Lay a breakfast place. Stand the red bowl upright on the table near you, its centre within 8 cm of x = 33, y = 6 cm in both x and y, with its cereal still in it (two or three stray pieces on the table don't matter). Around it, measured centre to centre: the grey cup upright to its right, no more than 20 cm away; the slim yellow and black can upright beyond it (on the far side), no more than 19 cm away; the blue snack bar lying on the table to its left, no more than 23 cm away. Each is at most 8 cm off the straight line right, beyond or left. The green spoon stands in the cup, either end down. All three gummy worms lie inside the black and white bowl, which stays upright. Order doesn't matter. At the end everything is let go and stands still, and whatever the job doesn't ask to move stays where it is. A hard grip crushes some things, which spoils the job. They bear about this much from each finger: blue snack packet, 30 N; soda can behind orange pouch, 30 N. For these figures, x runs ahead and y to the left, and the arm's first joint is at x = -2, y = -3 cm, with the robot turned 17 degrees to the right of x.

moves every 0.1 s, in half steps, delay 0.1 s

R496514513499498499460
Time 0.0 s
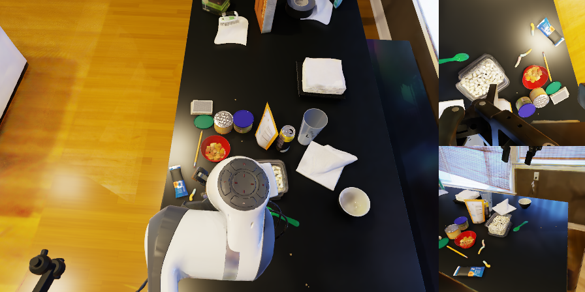C563 R494676308492596528415479547087e503604170

R493528523500496497460
R488548540497492495460
R483562555497490492460
R482570562495486490460
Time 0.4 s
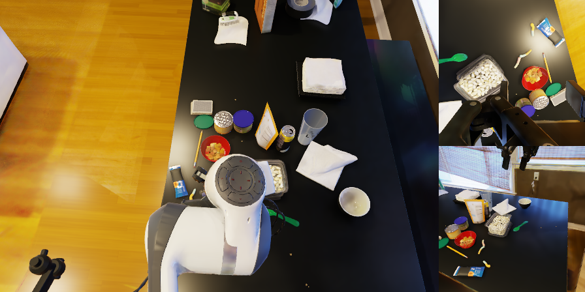C563 R493681311492596527413480546056e503602175

R482570568494484489465
R483566573495484488474
R484564577495482488484
R484562577494482486493
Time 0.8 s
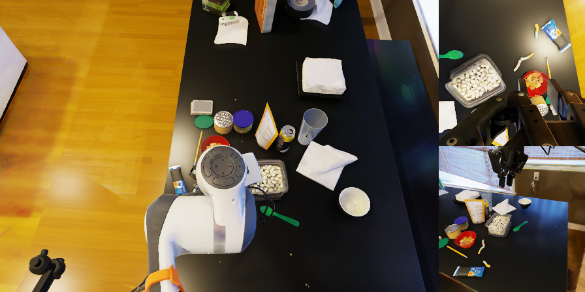C563 R490692319496597524409486540020e504600188

R484564577492482488500
R483564579492482488500
R482564580492482488500
R482564580494482486500
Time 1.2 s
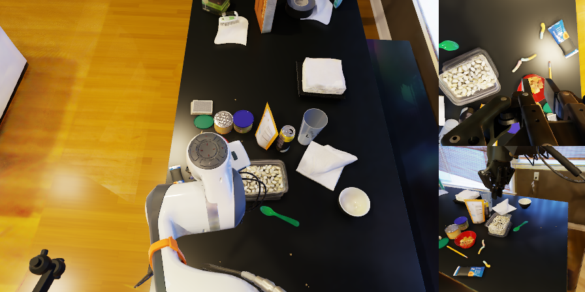C563 R488701326500598520405494531021e506599201

R480564582494482486500
R479564580494482486500
R479566580492482488500
R479566580492482488500
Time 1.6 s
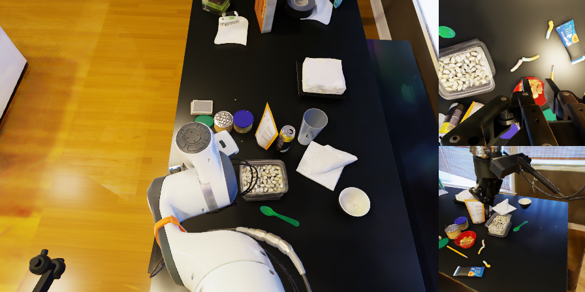C563 R486712335506598517402503521021e509601217

R479566580492482488500
R477568579491482486500
R476568575491482486500
R477566573489482485500
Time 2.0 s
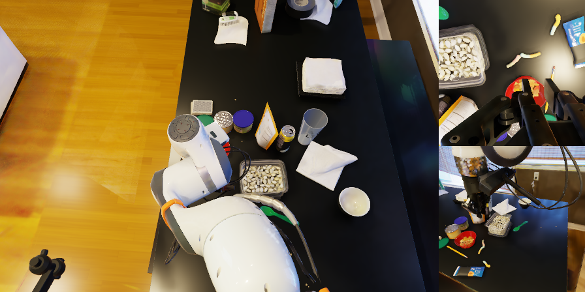C563 R483723345511598515401510508021e511607234

R480566573491482484500
R484566575491484484500
R486568576492484482500
R486568576492484482500
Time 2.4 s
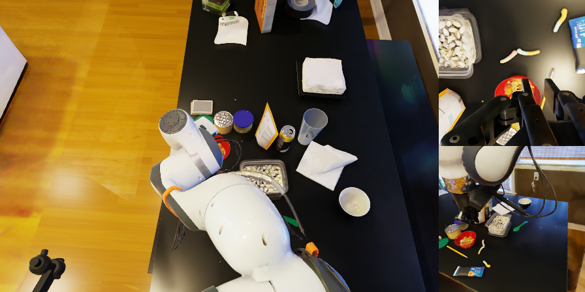C563 R479734353516598512401517497021e511616247

R486568576492482482500
R487568577492482482500
R487568577492482482500
R489568579492482482500
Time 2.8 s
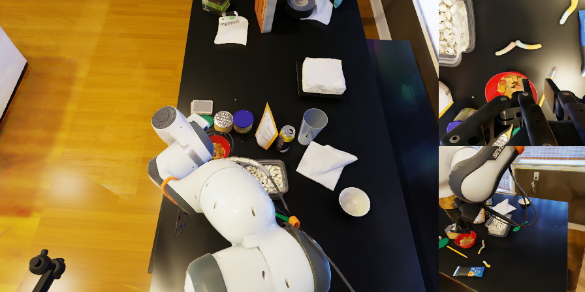C563 R476744362522597511403523489021e508626258

R489568579492484482500
R489564576492484485500
R490556571494486486500
R492546563495488488500
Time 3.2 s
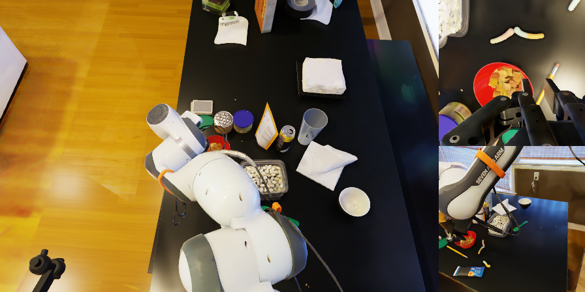C563 R474754370527596509406528481021e505638267

R500528548498492490500
R501522541498494490500
R503516535498494490500
R503512532497496492500
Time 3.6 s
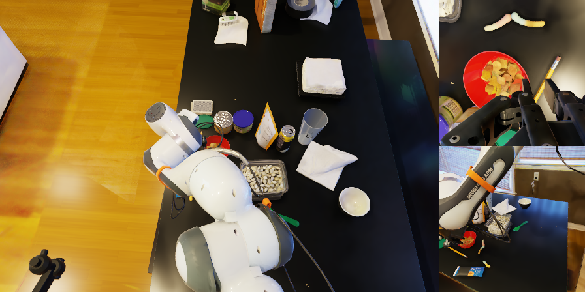C563 R473759375528595509407530478021e502646271

R503512530498496493500
R502512528498496493500
R503512527498496493500
R504512525500496492500
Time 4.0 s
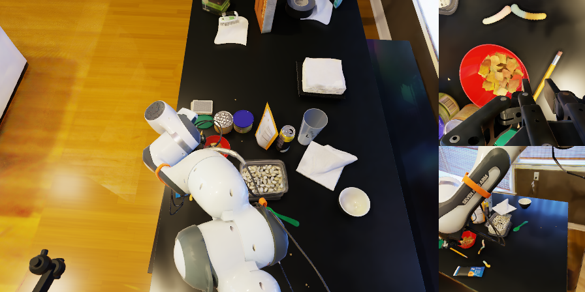C563 R472761377529595509408530477021e501650272

R504510522500496492500
R505506518500496492500
R506500514498496493500
R508496512498496493500
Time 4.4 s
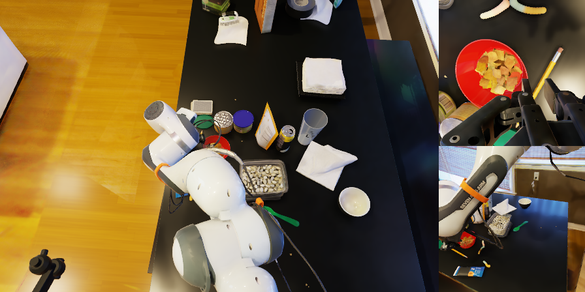C563 R471764379529595509408531476021e499653273

R509494511498498493500
R510494509498498493500
R506496508
R503500505
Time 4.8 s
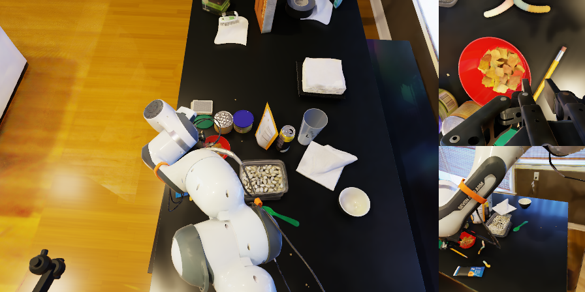C563 R472763380531595508409533475021e499655273

hold
hold
hold
hold
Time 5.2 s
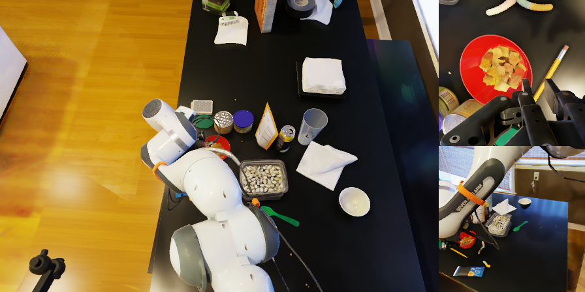C563 R472763380532594508409533474021e498656274

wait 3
R502516504
R505534512
R508550515
R509556516
R508552518
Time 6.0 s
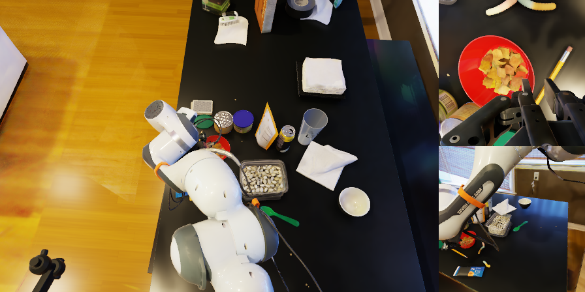C563 R474768381533594507409534474021e498659275

R502542518
R500532518
R498526517506498503500
R499524516506498503500
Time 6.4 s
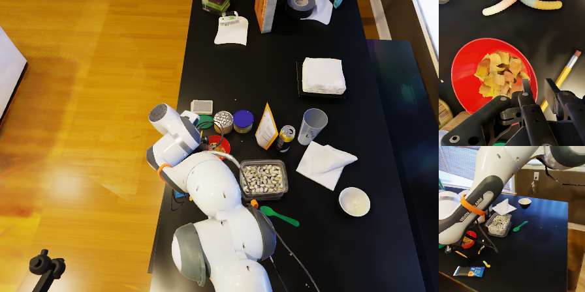C563 R475773381533594506410534474021e498664276

R499522516506498503500
R499522513
R499522513
R496516513
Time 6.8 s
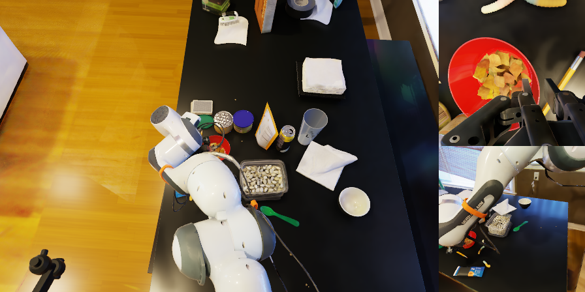C563 R476776382534594507410534474021e498665276

R495512512
R494508513
R492506512
R493504510
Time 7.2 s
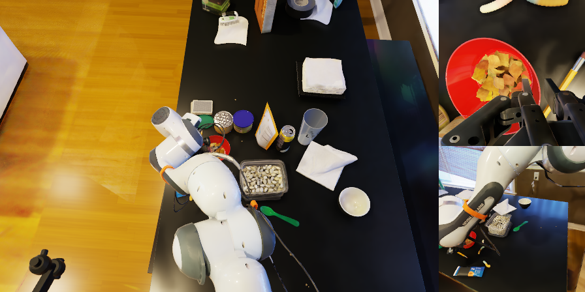C563 R477777382534594507410534474021e498666276

R493504510
R496504507503500503479
R499504504501500501479
R499502501501500501481
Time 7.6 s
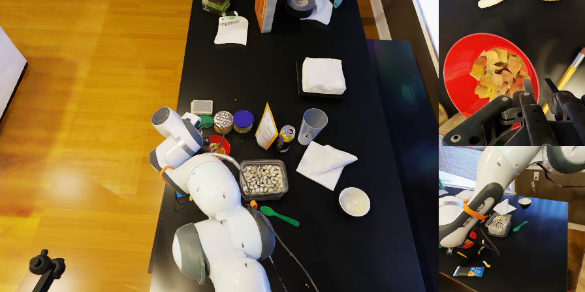C563 R476777383533594509409534474009e497667276

R499502501500500500491
R499500499500500500495
hold
hold
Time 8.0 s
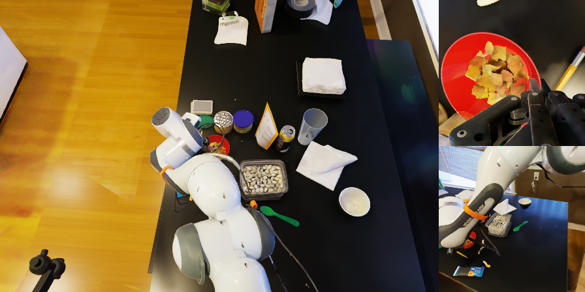C563 R476778384532594509409534474004e497667276

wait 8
R500488500
R500478500
R500460482499504501496
R501440463499506501496
R501438433499510501496
R502440408499514501496
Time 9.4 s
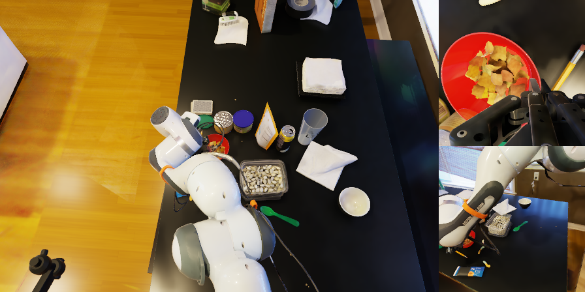C563 R475774383533594510409534475004e498662275

R505452386499516501496
R509462376496518502496
R513468369496520502496
R513472369497522503496
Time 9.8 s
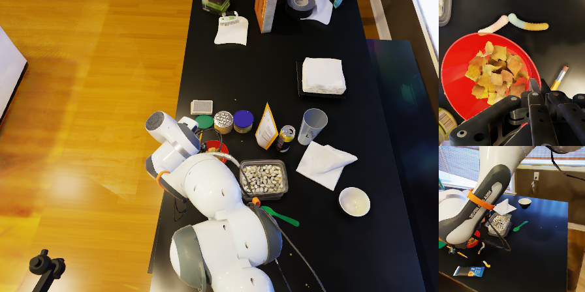C563 R474770370534594507408534481004e499650272

R513474369499522501496
R511474371499522501496
R510474372499524501496
R509474373500524503496
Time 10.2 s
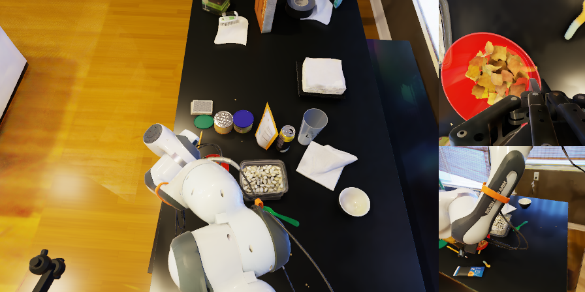C563 R474770357534594504407534489004e500641268

R509474373501524501496
R510474375501524501496
R509476376501524501496
R506476376501524501496
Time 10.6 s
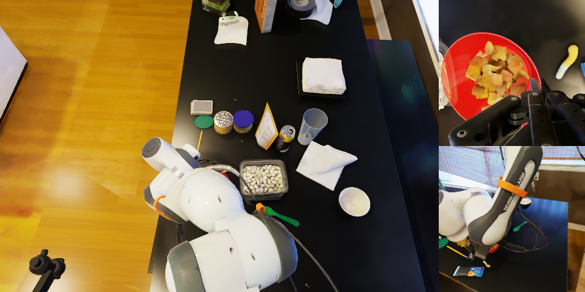C563 R475770343534594500406534499004e500633263

R505476378500524500496
R503476377500522500496
R502478378500522500496
R501480380501520501496
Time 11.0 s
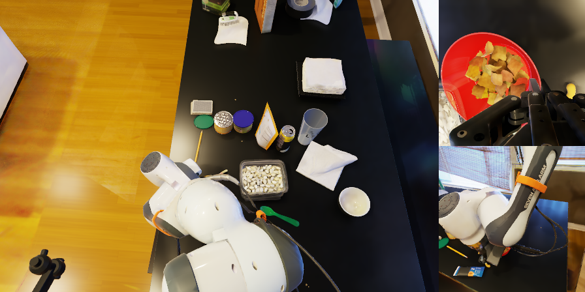C563 R475770328534594496406534509004e500626257

R502484381501520501496
R502488384501518501496
R501486412503512500496
R500488422503510500496
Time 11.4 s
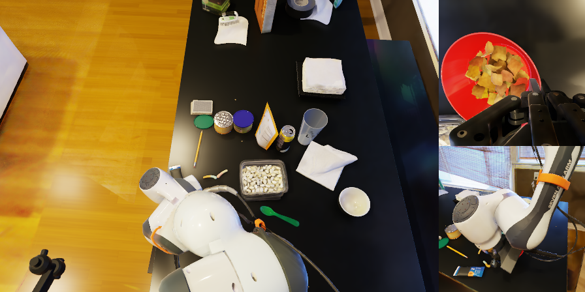C563 R475771312533594493407534517004e500621252

R500492431503510500496
R501490445503508500496
R503498449500508500496
R502500456501506499496
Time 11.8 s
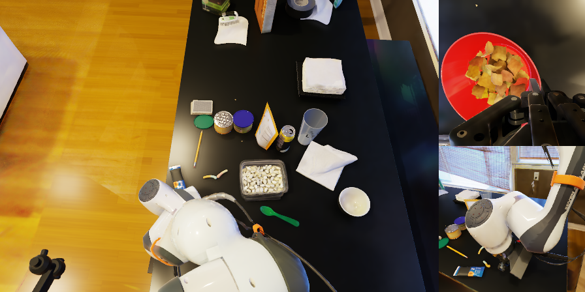C563 R475772306532594492408533520004e500619250

R501498463
R500502470
R500504479
R502506486
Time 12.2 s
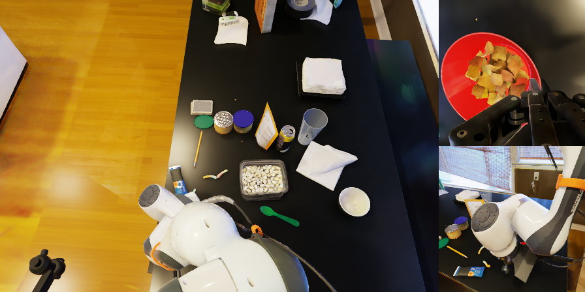C563 R475774302532594491408534522004e499619250

R502510489
R502514491
R502512491
R500512492
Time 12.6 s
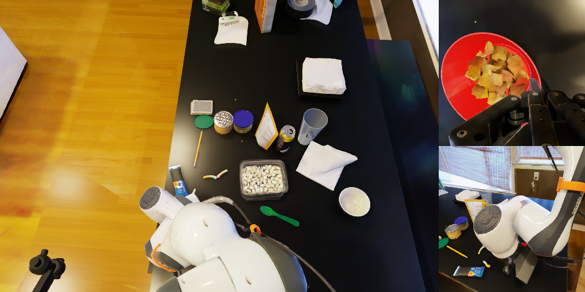C563 R475776301532594491409533523004e499620251

R500512494
R498508496
R498504496
hold
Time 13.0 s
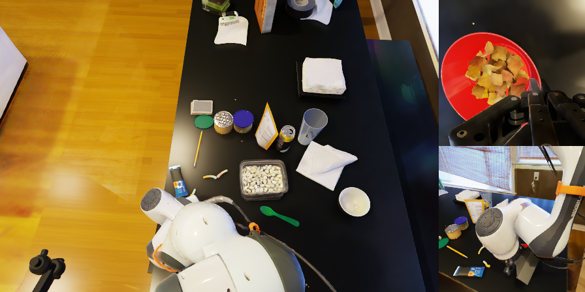C563 R476777301532594491409533523004e499621251

R497498497
R497498497
R497498497
R497498497
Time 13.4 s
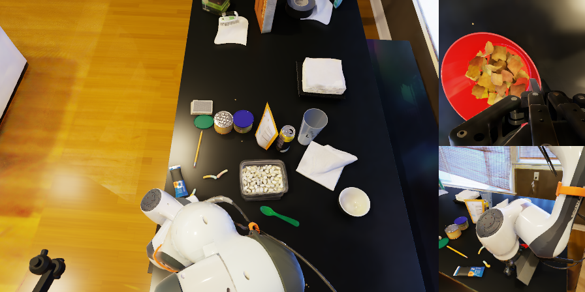C563 R475777301532594491409534523004e499621252

hold
hold
hold
R503498497
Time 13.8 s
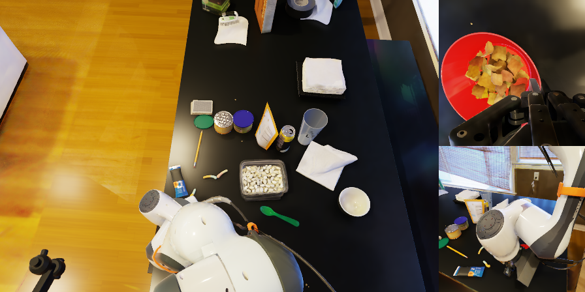C563 R475777301533594492409534523004e498621251

R503498497
R503498497
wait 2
R500496500501500501514
R501496501501500501514
R501496501501500501513
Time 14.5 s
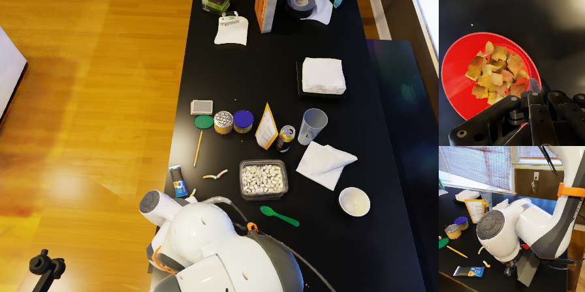C563 R475778300533594492409534523013e498621251

R503496500499500501505
hold
hold
hold
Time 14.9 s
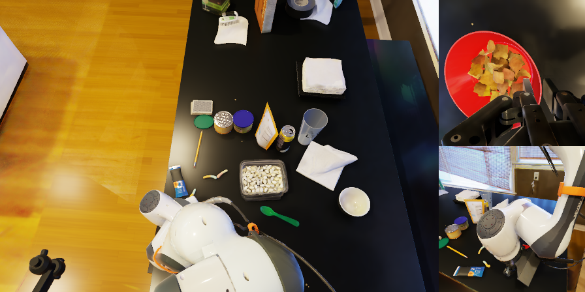C563 R476777301533594492409534523018e498620251

hold
R496500499
R496500499
R496500499
R496500499
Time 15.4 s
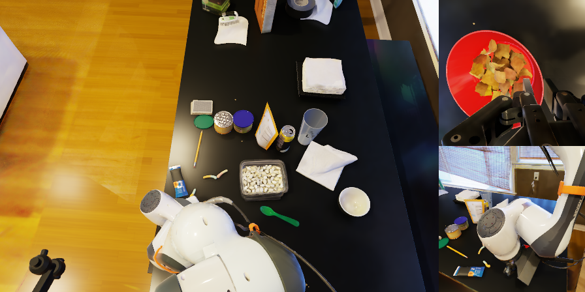C563 R476777300533594492409534523018e499620251

hold
R494492500
R493486502
R485470514
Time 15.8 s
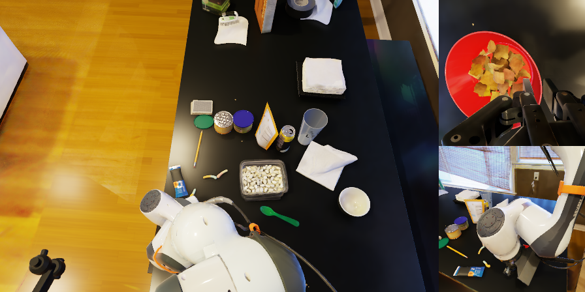C563 R475777300532594491408533522018e499620251

R480456522500498500500
R474456547500492503540
R472462567499488504540
R472474579499482507540
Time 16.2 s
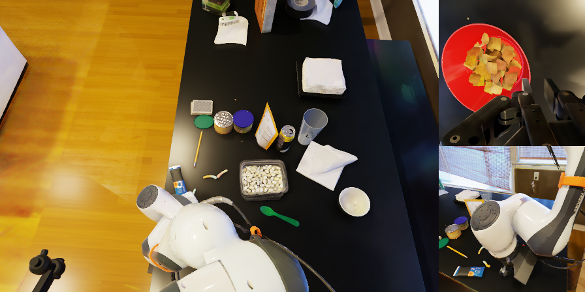C563 R471772304529595493407530521025e499618249

R472486585498480509540
R471496587496476510536
R467506588496474513526
R464514591495472514518
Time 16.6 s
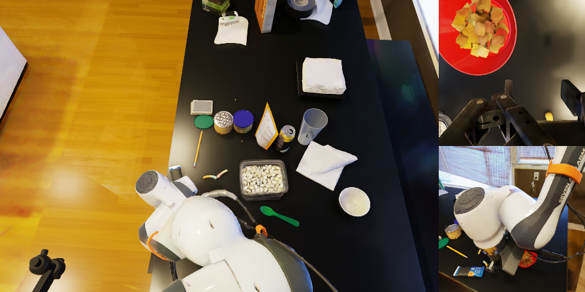C563 R467767316524597498403524510061e501619250

R460518593495472517509
R457520596494472519500
R456520597495470520500
R456522597495472520500
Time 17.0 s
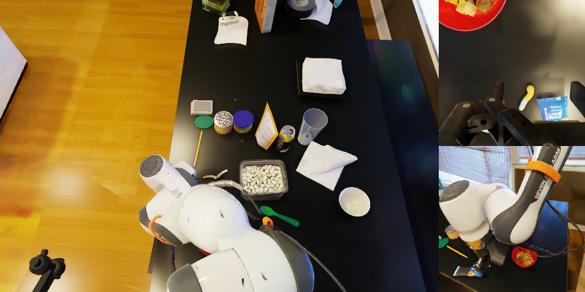C563 R463765330515599500401515492074e504623255

R456522597497472519500
R457524593498476517500
R461524583498480514500
R464524570496484513500
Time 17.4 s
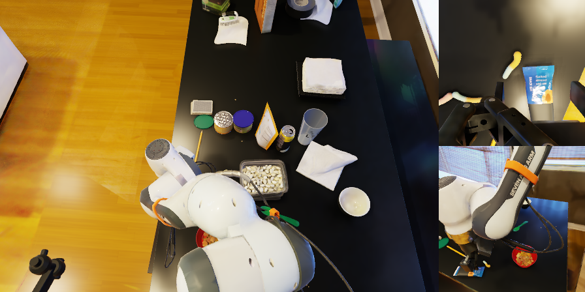C563 R458765341507600502402507480074e506628260

R473524548496490507500
R478524539495494506500
R482522532495494503500
R485520529493496502500
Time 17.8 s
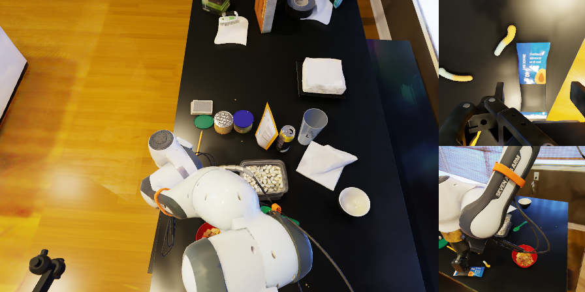C563 R455765348501600503403502474074e507633264

R486520528494496500500
R487520523494498500500
R488522522494498500500
R490522520493498499500
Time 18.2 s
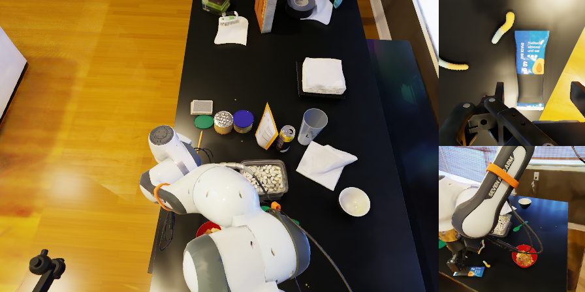C563 R453765352500600503404501471074e507636266

R490522520493498499500
R492522515493498499500
R492522509493500499500
R495522503494500497500
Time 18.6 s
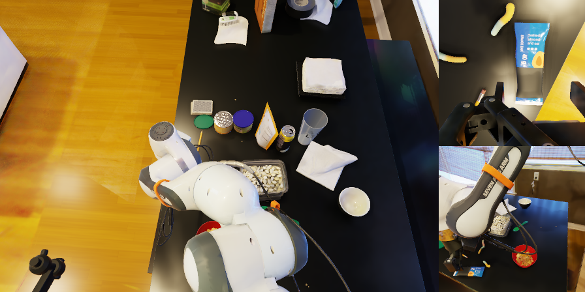C563 R453765354499600502405500470074e507637267

R496520502494502497500
R497520500494502497500
R497520500494502497500
R496518502
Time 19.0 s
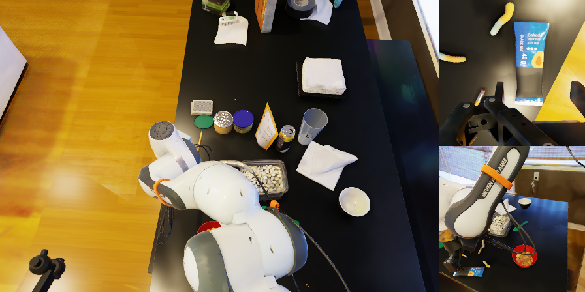C563 R453766354499600501405500470074e507638267

R496514502
R496508502
hold
hold
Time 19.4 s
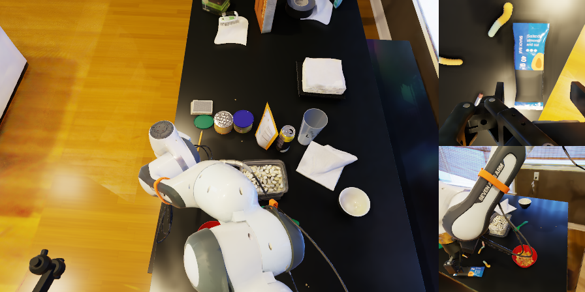C563 R452768354499600499405499470074e506640268

R503496500
R504496501
R506498500
R504498498
R504498498
R504498498
R504498498
R504498498
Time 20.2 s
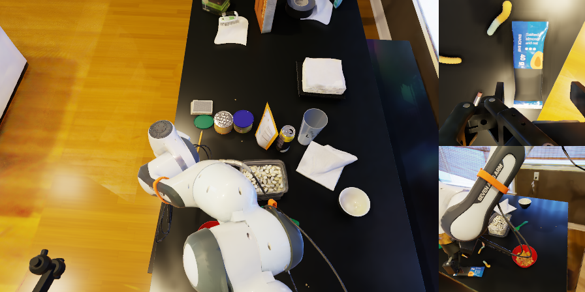C563 R452768355499600500405499470074e506641269

R503498497
R503498497
R500496497
R500496497
R501512496
R503528497
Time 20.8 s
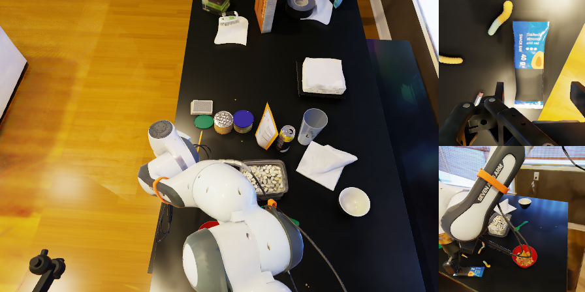C563 R452768355500600500404500470074e506641269

R503550494
R500564497
R494566500
R492564506
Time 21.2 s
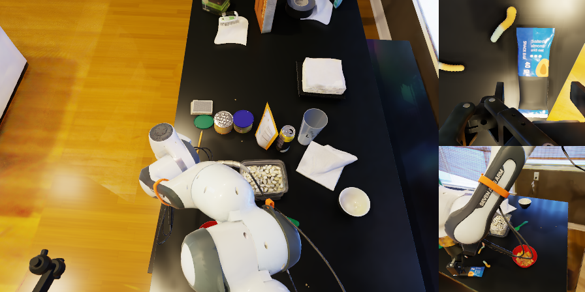C563 R453772353502600498404501471074e505642269

R491558510
R491550513504498504500
R490540518506498503500
R488536519506498503500
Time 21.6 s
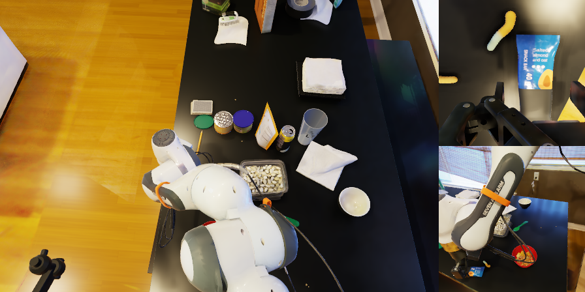C563 R453779352501600498404500471074e504645271

R490536520506498503500
R490536520506498503500
R491536519
R491536519
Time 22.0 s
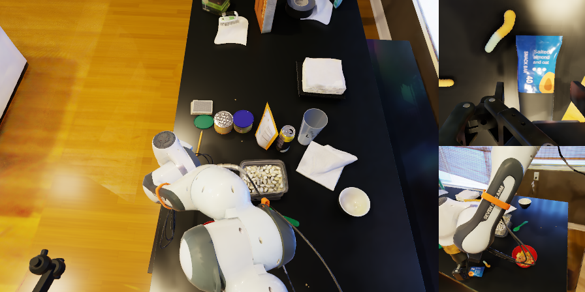C563 R453781352501600498404500471074e504646271

R491532519
R490526520
R490522520
R490520520
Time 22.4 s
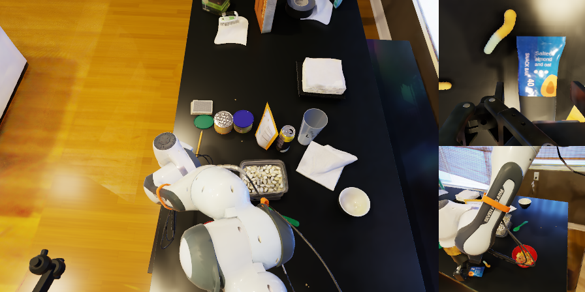C563 R453783352501600498404500471074e504648272

R491518519
R492518517
R492518515
R493514510
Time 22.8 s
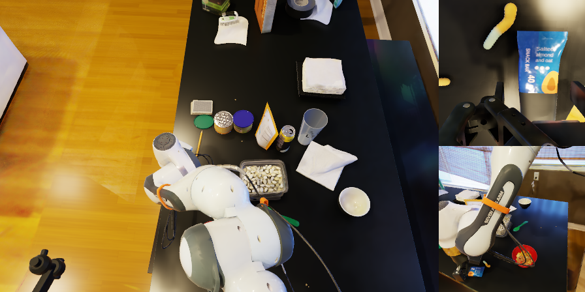C563 R453784353501600499405501470074e503649272

R495508506
R496500502
R497496500
R497494497
